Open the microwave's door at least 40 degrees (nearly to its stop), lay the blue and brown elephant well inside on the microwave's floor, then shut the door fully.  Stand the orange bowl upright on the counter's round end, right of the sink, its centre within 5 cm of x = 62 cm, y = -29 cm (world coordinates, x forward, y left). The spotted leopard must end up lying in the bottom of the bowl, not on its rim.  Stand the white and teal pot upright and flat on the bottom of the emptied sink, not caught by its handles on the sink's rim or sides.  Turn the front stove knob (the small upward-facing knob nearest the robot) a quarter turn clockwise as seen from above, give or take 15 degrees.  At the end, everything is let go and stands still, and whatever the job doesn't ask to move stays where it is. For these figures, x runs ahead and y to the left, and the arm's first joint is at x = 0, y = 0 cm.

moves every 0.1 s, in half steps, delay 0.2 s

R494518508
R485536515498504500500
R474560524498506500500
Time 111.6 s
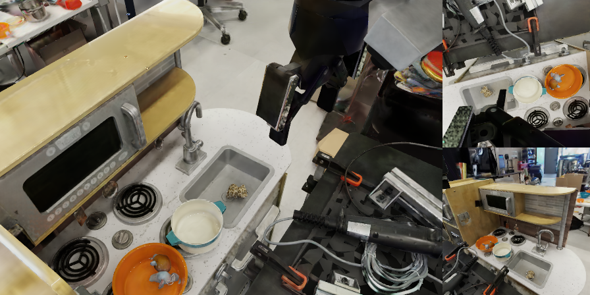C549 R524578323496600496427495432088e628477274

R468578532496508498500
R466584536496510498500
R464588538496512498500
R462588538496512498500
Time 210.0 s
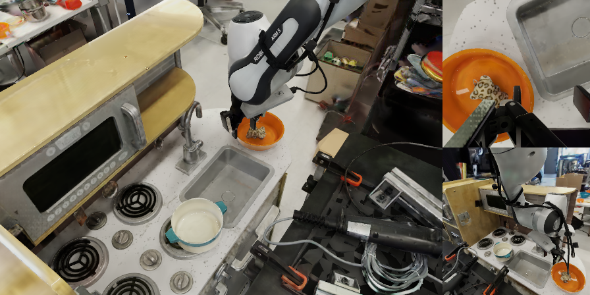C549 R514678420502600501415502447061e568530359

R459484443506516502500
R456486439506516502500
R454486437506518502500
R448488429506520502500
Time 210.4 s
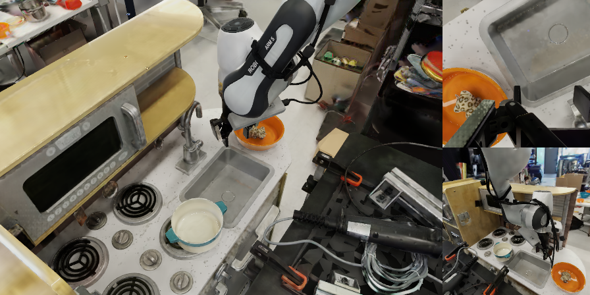C549 R508676410502600503411503455061e563526354

R455490443506516502500
R452492441506518502491
R450492439506520502491
R446494431506522502493
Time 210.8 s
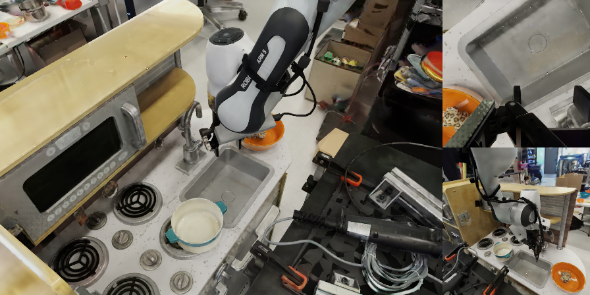C549 R502675400502600505407503463059e558523348

R453494445506516502500
R452496441506516502494
R448498439506518504494
R442500432506520504495
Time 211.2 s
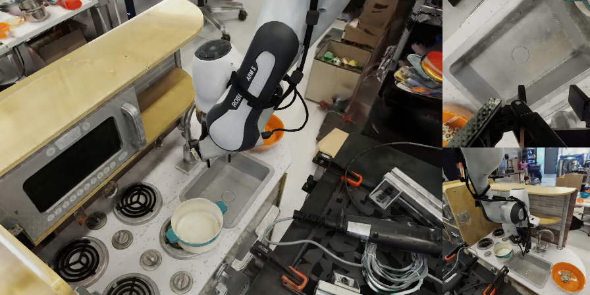C549 R496675390502600508404504472050e552521341

R451500445506516504500
R449500443506516502494
R448502439506518502494
R440502432506520502495
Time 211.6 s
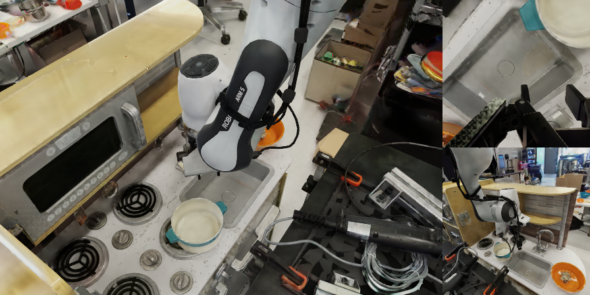C549 R490675380501599510402503481044e547521333

R447502445506514502500
R446506441506514504493
R446508439506516504493
R444512436506518504494
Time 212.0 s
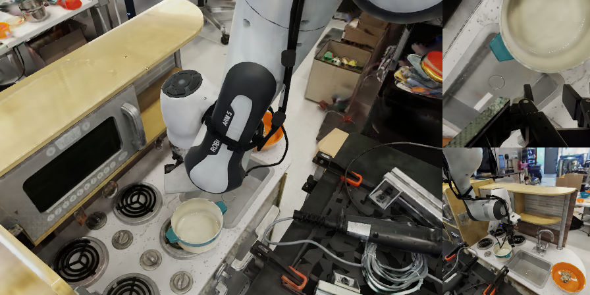C549 R484675370501599513401503489037e542520325

R451512451504514502500
R455514455504512502495
R460518465504510502495e471526450
R462520470504510502495e473528454
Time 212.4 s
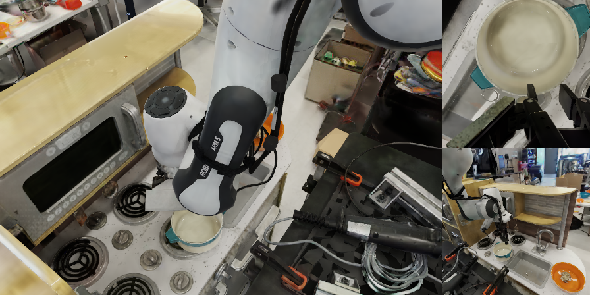C549 R478675361501599514400501498031e538521318

R462520472504508500500
R462520474504506500500
R467520484
R467520488
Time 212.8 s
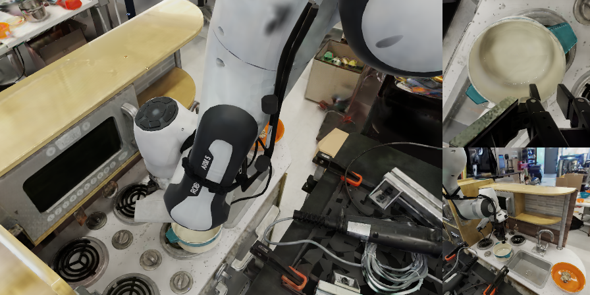C549 R476675356501599516400501503027e536521313

R467520490502502500500
R465520488
R463520486502504500500
R461520484
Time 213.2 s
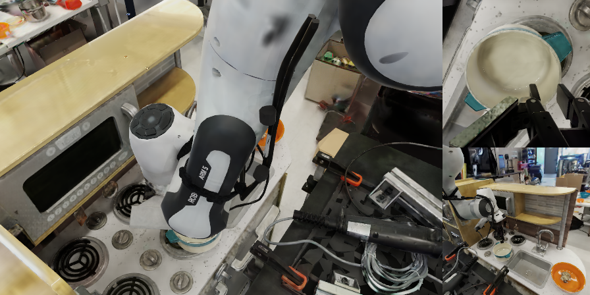C549 R475675354501599517400501504027e536521310

R465520488
R468520494
R472518498
R474518500
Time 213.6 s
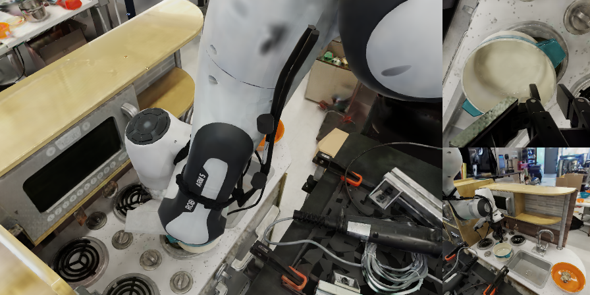C549 R474676352501599517400500506027e535522309

R474518498
R472518496
R472516498
R474510500
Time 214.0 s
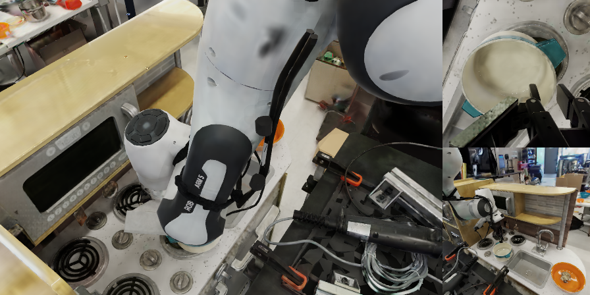C549 R474677352502599517400501507027e534523309

R480502503
R490496505
R498494504
R502494502
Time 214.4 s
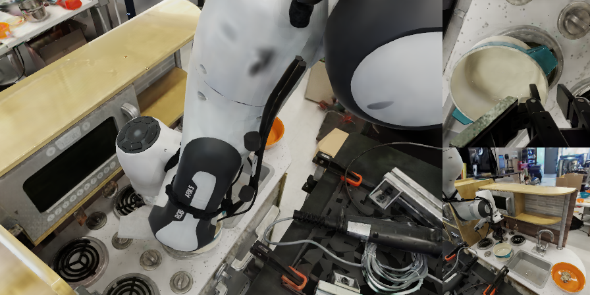C549 R470679352502598518400501506027e533526308

R504496500
R504496498
R504496496
R504496496
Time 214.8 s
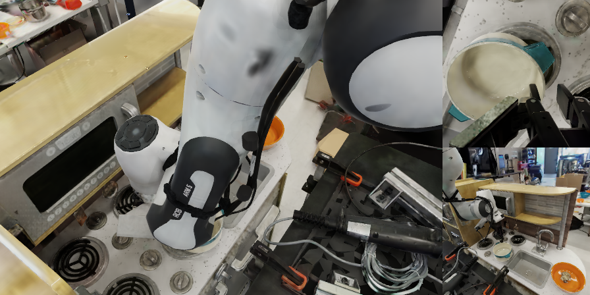C549 R470678353502598518400501506027e533526308

R504496498
R504496498
R504496496
R504496498
R502510504
R499522510
R499526512
R497534512
R491540509
R488540507
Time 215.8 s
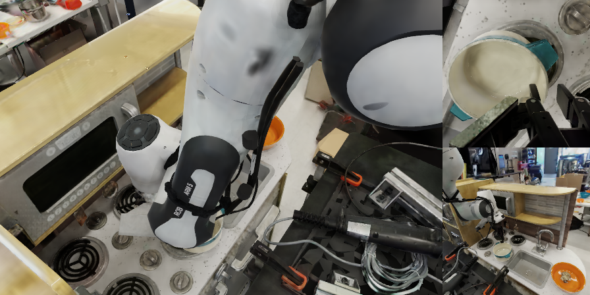C549 R472679354503598518400502506027e533527308

R482540505
R482536505
R480536505
R480536505
